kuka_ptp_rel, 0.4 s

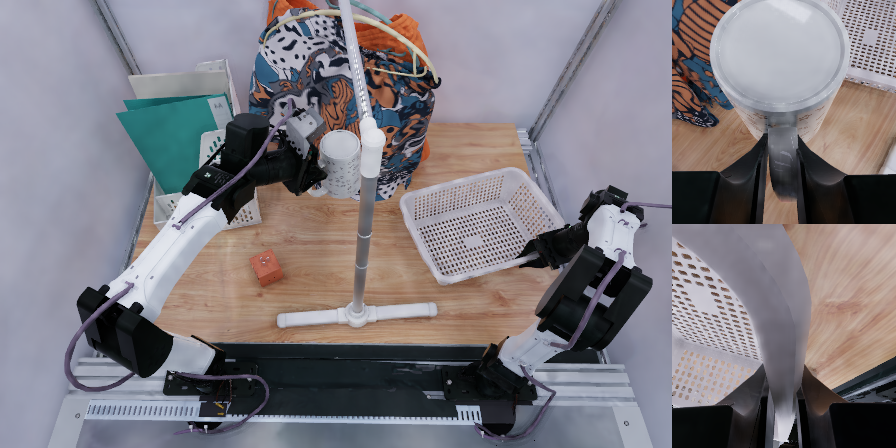R joints -36 93 70 -65 -15 37, 252 -404 105, 17 19 -97, -93 -29 -22, 10. L joints -26 80 82 -27 25 11, 345 64 312, 54 -74 -39, -80 -60 2, 15. Camera -168 22 956, 52 1 -86, 1 -100 -1

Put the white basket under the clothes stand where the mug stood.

R: PTP_REL {A1 18.76, A2 -8.20, A3 -6.61, A4 3.63, A5 2.65, A6 21.37}
R: GRIP(0.6)
L: PTP_REL {A1 0.01, A2 -0.05, A3 -0.04, A4 -0.01, A5 0.01, A6 0.01}
L: GRIP(0.0)
